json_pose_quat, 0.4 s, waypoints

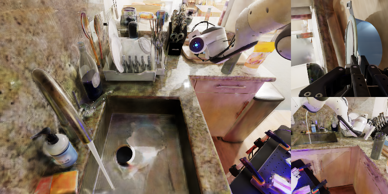R 807 -271 261, 45 -82 -37, -11 36 -93, 11. Camera 247 611 669, 59 -43 -68, -58 -82 2
{"arm": {"position": [0.807, -0.271, 0.261], "rotation": [0.160, -0.175, 0.808, -0.539], "gripper": 0.011}}

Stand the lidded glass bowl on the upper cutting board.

{"arm": {"position": [0.817, -0.276, 0.246], "rotation": [0.166, -0.172, 0.812, -0.532], "gripper": 0.000}}
